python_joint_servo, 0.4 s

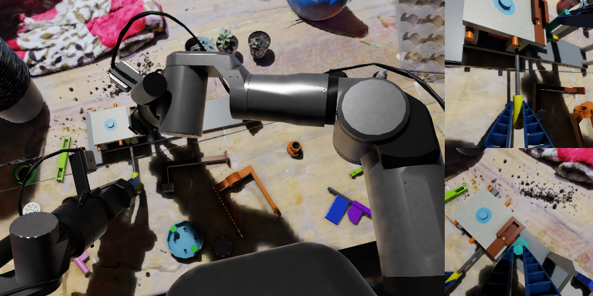R joints -97 -31 85 -77 -79 51 -58, 493 85 95, 35 34 -87, 69 -72 0, 13. L joints -70 84 -97 -134 -170 -30 146, 363 147 45, 54 -42 -73, 0 -87 50, 13. Camera 144 -7 841, 30 -6 -95, -21 -98 0
right.servo_j([-1.696, -0.547, 1.489, -1.348, -1.373, 0.892, -1.016])
right.gripper.move(0.013)
left.servo_j([-1.216, 1.466, -1.693, -2.332, -2.964, -0.526, 2.553])
left.gripper.move(0.013)

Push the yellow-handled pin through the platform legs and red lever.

right.gripper.move(0.000)
left.servo_j([-1.253, 1.445, -1.707, -2.302, -2.914, -0.513, 2.573])
left.gripper.move(0.000)
